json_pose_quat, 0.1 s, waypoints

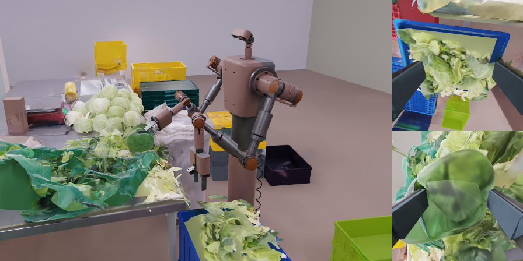R 569 -95 146, 86 16 -48, -25 -68 -69, 69. L 447 428 55, -1 3 -100, 5 -100 -3, 78. Camera 942 1740 825, -32 -88 -34, -94 34 0
{"right": {"position": [0.569, -0.095, 0.146], "rotation": [0.264, -0.805, 0.301, -0.439], "gripper": 0.069}, "left": {"position": [0.447, 0.428, 0.055], "rotation": [0.014, -1.000, -0.024, 0.006], "gripper": 0.078}}

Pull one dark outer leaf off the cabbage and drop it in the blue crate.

{"right": {"rotation": [0.265, -0.805, 0.301, -0.438], "gripper": 0.065}}
